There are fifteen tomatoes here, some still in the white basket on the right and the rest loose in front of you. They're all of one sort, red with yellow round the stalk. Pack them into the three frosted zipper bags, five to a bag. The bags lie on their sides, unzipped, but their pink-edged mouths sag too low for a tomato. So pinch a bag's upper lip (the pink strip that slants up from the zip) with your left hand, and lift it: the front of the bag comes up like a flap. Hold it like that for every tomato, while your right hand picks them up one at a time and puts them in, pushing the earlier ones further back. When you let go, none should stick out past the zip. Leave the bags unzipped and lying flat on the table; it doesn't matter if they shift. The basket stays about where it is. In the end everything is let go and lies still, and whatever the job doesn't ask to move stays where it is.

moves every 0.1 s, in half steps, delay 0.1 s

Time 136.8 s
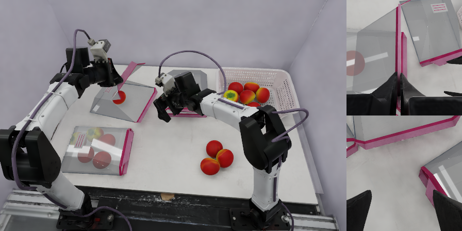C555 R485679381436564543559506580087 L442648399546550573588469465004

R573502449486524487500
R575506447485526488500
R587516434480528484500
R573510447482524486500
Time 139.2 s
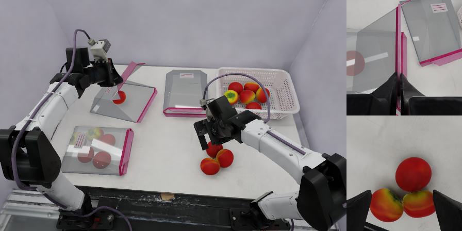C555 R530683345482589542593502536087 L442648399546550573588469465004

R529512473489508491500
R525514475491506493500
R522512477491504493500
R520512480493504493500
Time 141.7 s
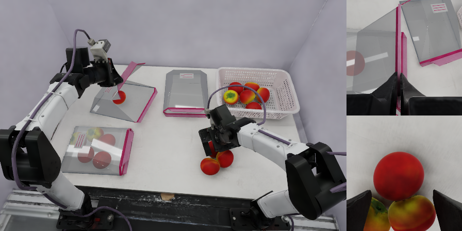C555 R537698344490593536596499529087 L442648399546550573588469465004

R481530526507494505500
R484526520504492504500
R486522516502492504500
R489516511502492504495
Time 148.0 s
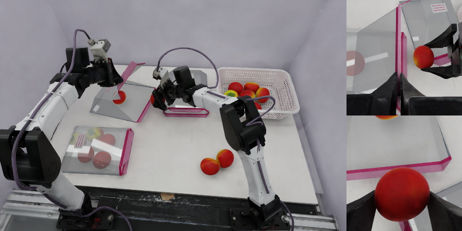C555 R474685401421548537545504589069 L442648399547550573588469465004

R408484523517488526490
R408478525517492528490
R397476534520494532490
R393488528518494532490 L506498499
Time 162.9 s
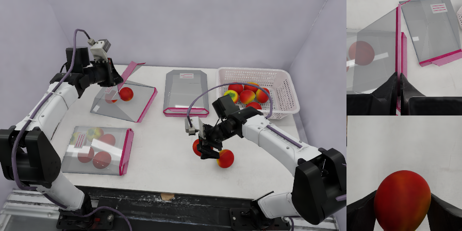C555 R517681335435576500501501600064 L442648399547550573588469465004

R413496588510516519490
R433496568510512517490
R433494566510512517490
R431492570510512517490
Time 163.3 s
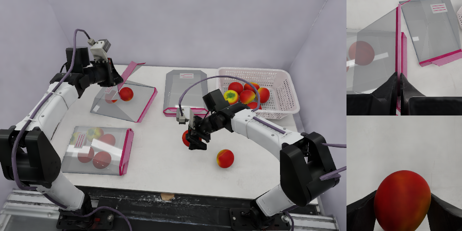C555 R507682346429570506509501600064 L442648399547550573588469465004

R419494582510514519490
R431496566510510515490
R431496566510512515490
R429492570510514517490
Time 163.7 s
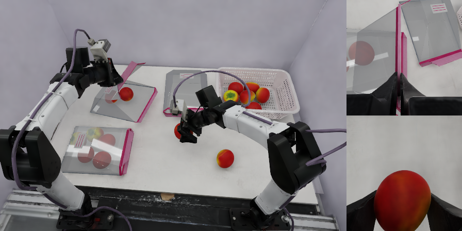C555 R500682354426566510515501599064 L442648399547550573588469465004

R419492584512516519490
R435496568512512515490
R435496570512514513490
R434492574514516515490
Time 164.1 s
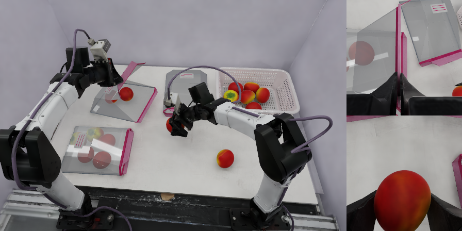C555 R491683362422561515521503598064 L442648399547550573588469465004

R421490587514518517490
R436494572514516513490
R438496573514516513490
R434494576514518513490
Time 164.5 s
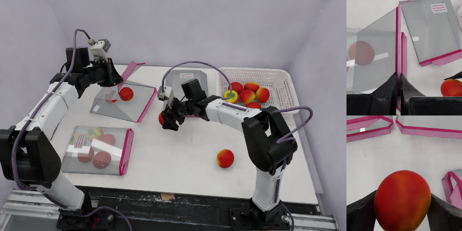C555 R483683371419556519526504596064 L442648399547550573588469465004

R423492587516520514490
R438494571515518512490
R435496566516516514490
R429496566516516516490
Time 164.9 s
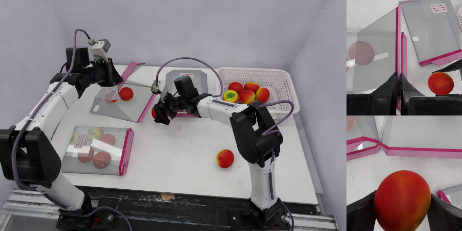C555 R475683379418552524531505595064 L442648399547550573588469465004

R424492571518516518490
R413498568518514520490
R410502561519512524490
R425494553518510520490
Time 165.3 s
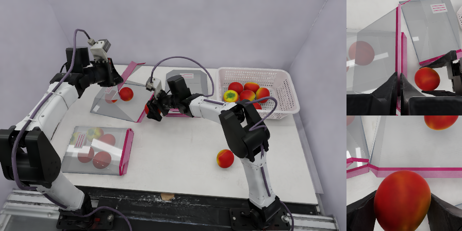C555 R465685387416546529535506593064 L442648399547550573588469465004

R425494549521510522490
R421492547521510524490
R410488555525510529490
R405494551525508529490
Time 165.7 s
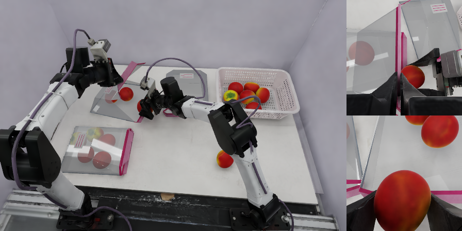C555 R458687391413539531536506593064 L442648399547550573588469465004

R428494538521508524490
R436488535521508522490
R444480535518510520490
R444484535518510520490
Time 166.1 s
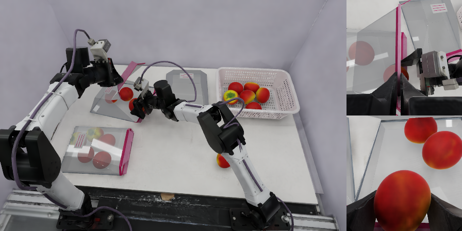C555 R447690395410530532535505593064 L442648399547550573588469465004

R451490526516510518490
R456492521516508514490
R462488520516508514490
R464482522516508514490
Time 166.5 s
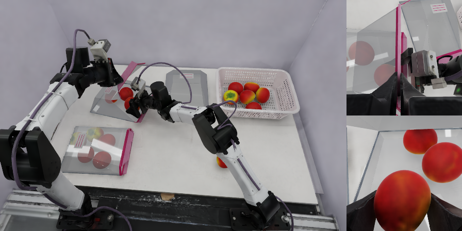C555 R441691398409523533535505593064 L442648399547550573588469465004

R466484520516508514490
R472486515514508513490
R473488513513508511490
R475488511513508509490
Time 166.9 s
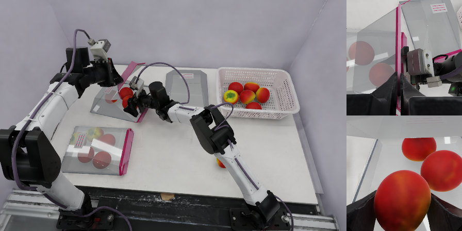C555 R439691400408520533535505594064 L442648399547550573588469465004

R477484511513510507490
R481484510513510507490
R487486510511510507520
R489486509511508507520
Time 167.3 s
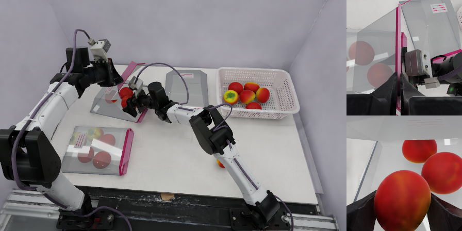C555 R438691400408519534535505593064 L442648399547550573588469465004

R491486509511508507519
R491486509511508507500
R491488509511508507500
R491490509511508505500
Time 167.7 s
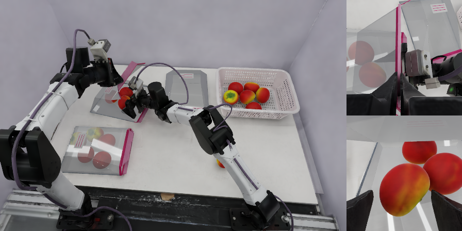C555 R437691400408518534535505593083 L442648399547550573588469465004

R491490509511508505500
R493492507509508505500
R492496503506506503500
R494502499
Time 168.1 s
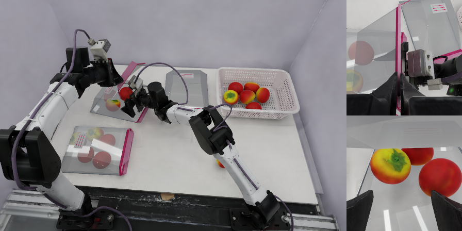C555 R437689401408516536537502593083 L442648399547550573588469465004

R500510498
R502516498
R506518499
R506520497
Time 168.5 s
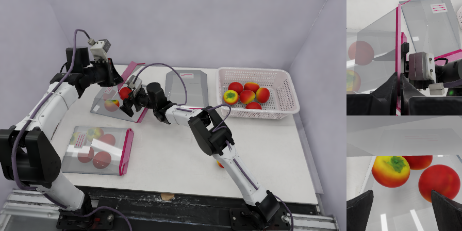C555 R435687401409513538539500592083 L442648399547550573588469465004

R504518498
R504514500
R502506500
hold
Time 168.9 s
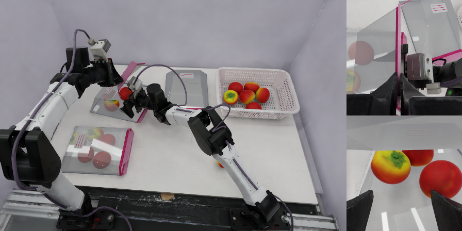C555 R436689401409514538539501592083 L442648399547550573588469465004

hold
R521492492497500492500
R541482485494500485500
R564470475489500477500
R573430470493498475500
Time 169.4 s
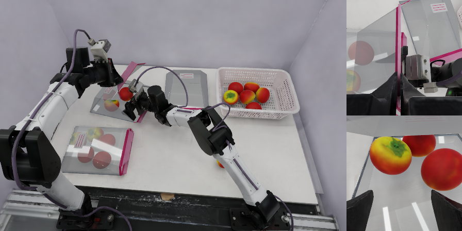C555 R439694399410520538540503592082 L443648399547550573588469464004

R577396467495496474500
R581388469499494476500
R585400468497494476500
R592422461495494472500
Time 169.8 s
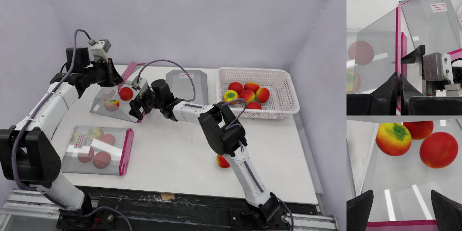C555 R449686395414534537541503591082 L443648399547550573588469464004

R571448466494494479500
R572460458494494481500
R575462453494494483500
R588462444494494483500
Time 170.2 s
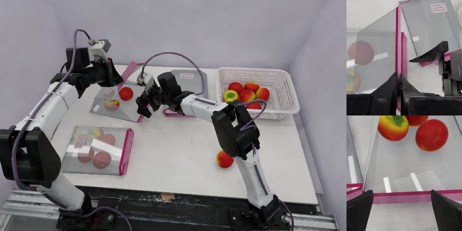C555 R459682391418545535541502591082 L443648399547550573588469465004

R568446462499494488500
R568444460503494494505
R567452456504494496505
R580470439501494494500
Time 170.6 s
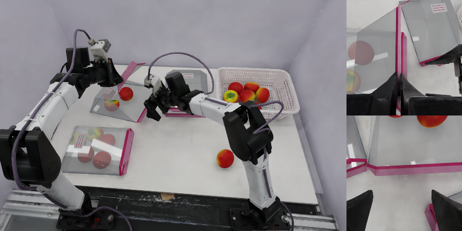C555 R469681386421552534541502591083 L443648399547550573588469465004

R562464457504494498500
R560460459506492499500
R560460459506492501500
R574470445504492500500
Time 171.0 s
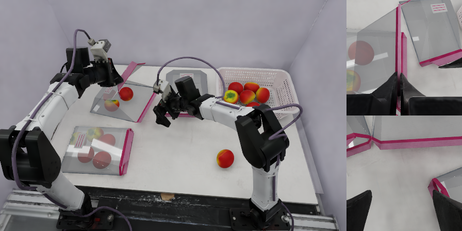C555 R480682378424556533541502591087 L443648399547550573588469465004

R558466457504492502500
R556462457504492502500
R557466455504492500500
R574478441502492498500
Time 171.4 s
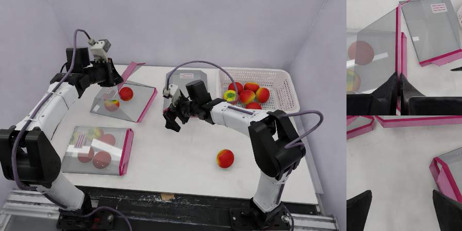C555 R489682373425558533541502591087 L443648399547550573588469465004

R559476453502492498500
R559474453502492500500
R559478449502492498500
R573488435498492496500
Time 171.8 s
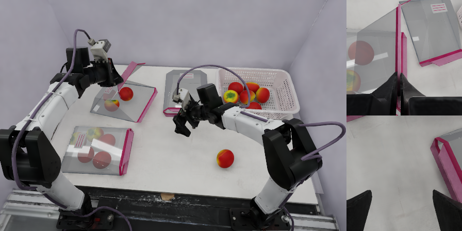C555 R498681367427560533541501591087 L443648399547550573588469465004

R556484447500492498500
R555482450500490500500
R558488445500490498500
R573496433496490496500
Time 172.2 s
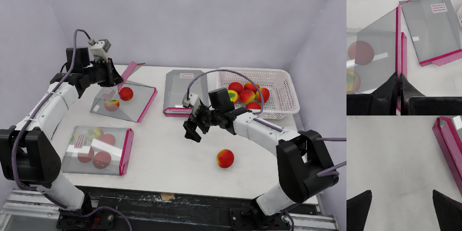C555 R509682360429562532541500591087 L443648399547550573588469465004

R556490443498492498500
R554488444498490498500
R556492439498490498500
R571498430496490496500
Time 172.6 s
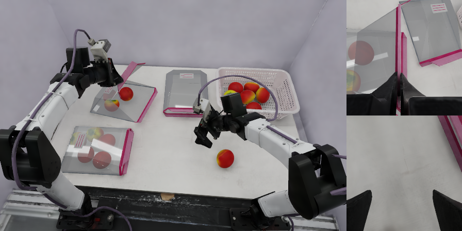C555 R518682355430564532541499591087 L443648399547550573588469465004

R554496440496490498500
R549496438496488498500
R551500434494488499500
R568504424492490499500
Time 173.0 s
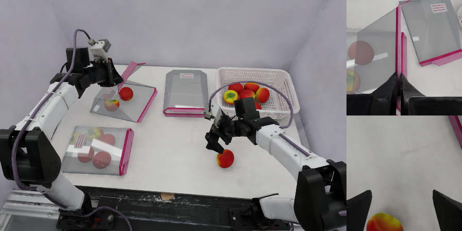C555 R529683348433567532541498591087 L443648399547550573588469465004

R551500434494490501500
R545498433494488501500
R535500434492486501500
R539502433492488503500
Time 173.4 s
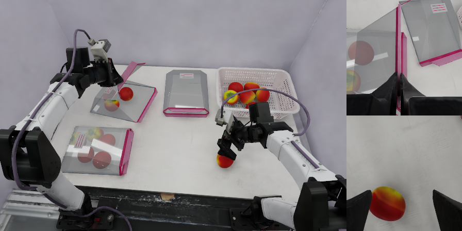C555 R540684342436570532542497591087 L443648399547550573588469465004

R535500438492490503500
R524498443494488505500
R512496448495488507500
R507494453495488507500
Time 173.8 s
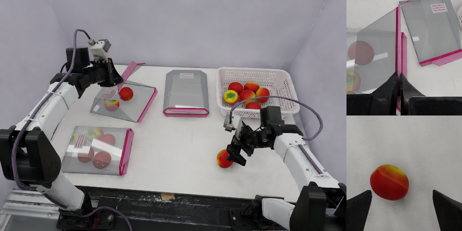C555 R547685337438572530541497591087 L443648399547550573588469465004

R503494457495490509500
R501492460495492509500
R500490464495494509500
R498490464495494509500
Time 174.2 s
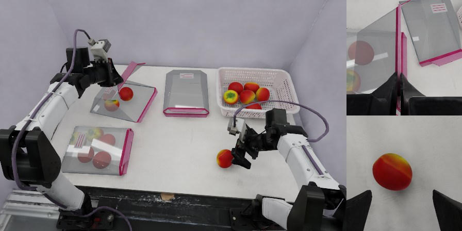C555 R551685335438573528540498592087 L443648399547550573588469465004

R496490466497494508500
R493488471497494510500
R489488473497494510500
R485488476497494510500
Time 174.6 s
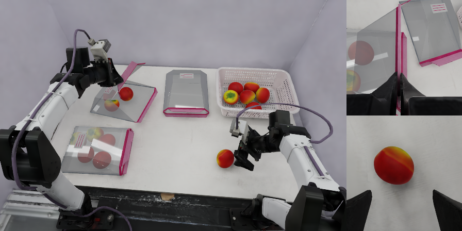C555 R552686333439574528539498592087 L443648399547550573588469465004

R483488478497496510500
R484488480495496511500
R484488480495496511500
R486490481497498510500
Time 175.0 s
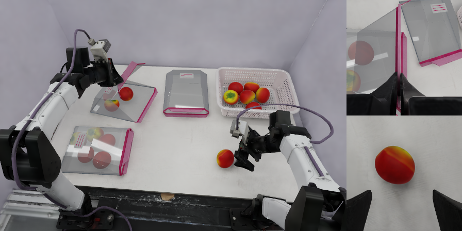C555 R552685332438574527538498593087 L443648399547550573588469465004

R490490487497498508500
R495492493
R498498496
hold
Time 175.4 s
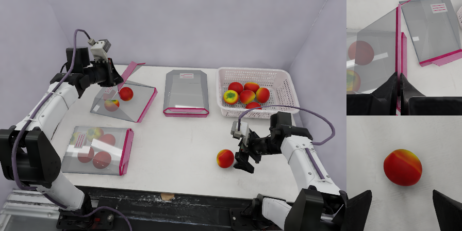C555 R551684330435571525537501593087 L443648399547550573588469465004

R500500504
R503500506
R503500506
R503500506
R503498506
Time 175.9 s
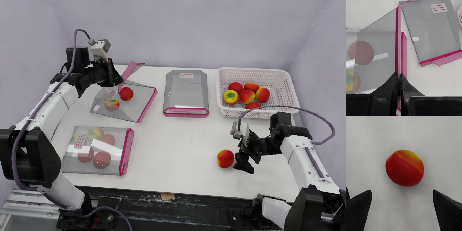C555 R550684330434571524537502593087 L443648399547550573588469465004

R503498506
R503498506
R502498504
R497508506
R491518509
R479540514
R471560513
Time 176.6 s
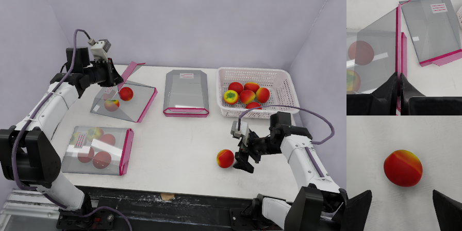C555 R550685331434571526537501593087 L443648399547550573588469465004

R465578510
R468580516
R476568523502506496500
R483556524506508495500
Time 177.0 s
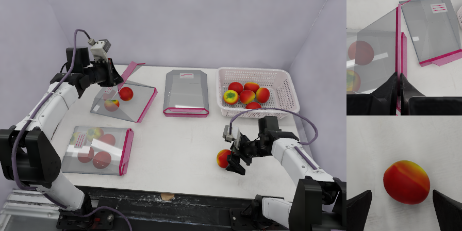C555 R545693331433570522535503594087 L443648399547550573588469465004

R488544521506508495500
R492538515506506495500
R495532511501506494500
R496530504501504494500
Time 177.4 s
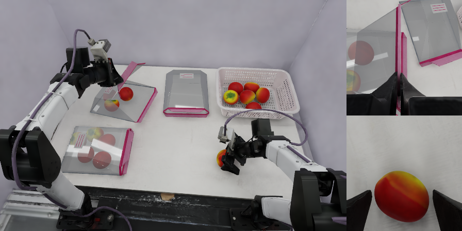C555 R542699334433570524536502593087 L443648399547550573588469465004

R498524500499504494495
R502522496499504494495
R501520494497504494460
R503520492497502494460
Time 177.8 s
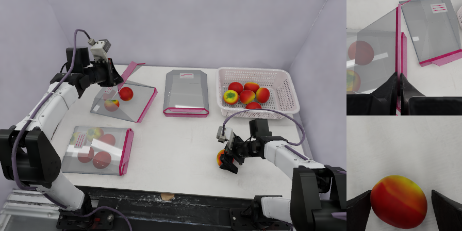C555 R541700335433570526536501593078 L443648399547550573588469465004

R503518492497502494463
R503518492497502494467
R503492492497502494468
R503466492498502496468
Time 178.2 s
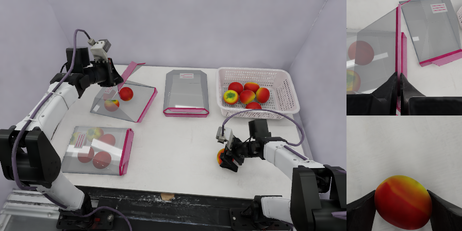C555 R541701336434570526537500593068 L443648399547550573588469465004

R500420496498502498490
R493378505500502502490
R484368520505500507490
R479384514503500510490
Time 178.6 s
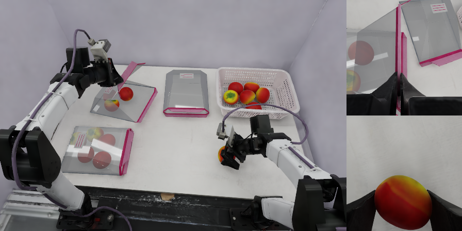C555 R541691337435571528538499593068 L443648399547550573588469465004

R483434496495500509490
R486464485491500509490
R489474489495498507490
R491474495499498506490
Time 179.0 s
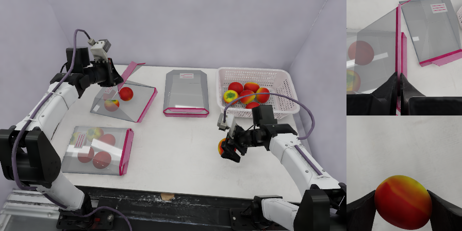C555 R540683338434570528539500592068 L443648399547550573588469465004

R490472501503498508490
R490472503505498507490
R491474505505498507490
R492480503505498506490
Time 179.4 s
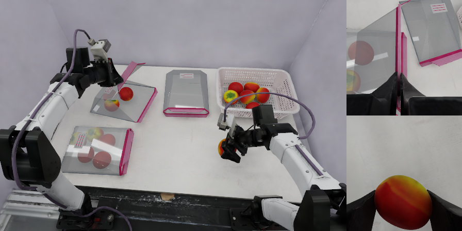C555 R540682337434570527539501592068 L443648399547550573588469465004

R494488501
R498496498
hold
hold
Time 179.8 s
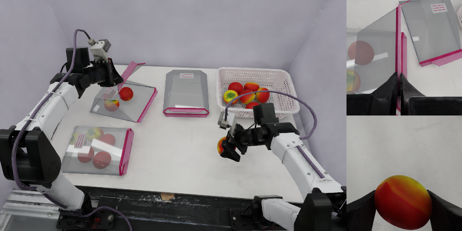C555 R539680337432568528538501593068 L443648399547550573588469465004

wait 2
R486500516
R469498532500500502490
R450496552503500506490
R440494575507502505490
